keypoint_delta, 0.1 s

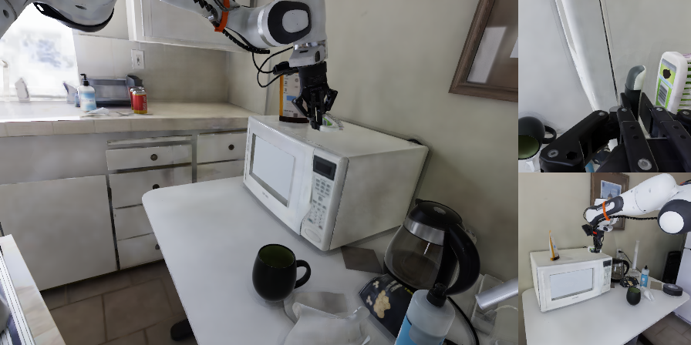R 181 159 799, 25 97 7, 92 -26 31, 16. Camera 526, 3 38 93, 100 -9 0

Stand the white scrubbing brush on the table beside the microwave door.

R498500500514496506486504497
